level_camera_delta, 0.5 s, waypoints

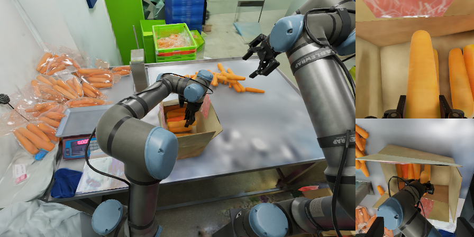R 269 375 570, -45 87 18, 12 26 -96, 88. L 41 756 600, -29 94 -16, -9 14 99, 42. Camera 935, -1 77 64, 100 1 0

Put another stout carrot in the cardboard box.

R500500500500500500499 L498631442496503508459
